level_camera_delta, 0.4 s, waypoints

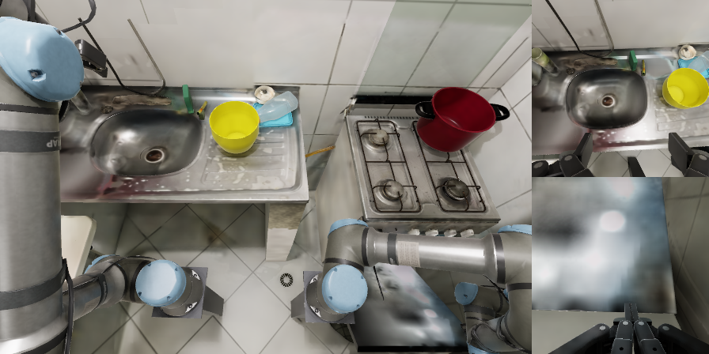R 827 1217 -22, 0 95 -31, 100 1 3, 1. L -371 389 465, 2 90 44, 100 -1 -4, 88. Camera 1642, 2 87 49, 100 -2 0

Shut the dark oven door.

R510524436485502499499 L500500500
